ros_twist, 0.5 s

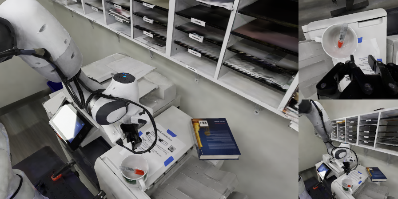R 415 -74 141, 1 0 -100, 28 96 0, 41. Camera 46 -489 864, 57 49 -65, 65 -76 0

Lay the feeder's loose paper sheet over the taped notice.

twist: {linear: {x: 0.014, y: 0.022, z: 0.084}, angular: {x: -0.01, y: 0.00, z: 0.01}}
gripper: {position: 0.046}
